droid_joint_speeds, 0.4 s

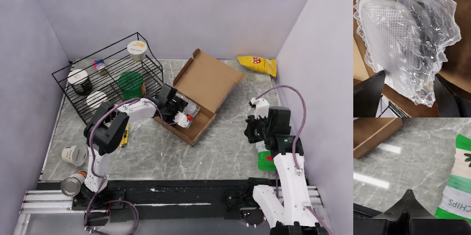R joints -5 45 47 -48 -17 -12, 219 -279 182, 69 23 -69, 28 -96 -5, 0. L joints -37 119 79 -15 11 89, 417 -3 47, 34 -50 -79, -65 48 -59, 73. Camera -181 21 963, 51 -3 -86, -2 -100 2

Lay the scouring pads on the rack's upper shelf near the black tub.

[-0.02, -0.01, 0.01, 0.03, -0.02, 0.00, 1.00, -0.01, -0.10, 0.04, -0.19, -0.01, -0.01, 0.80]
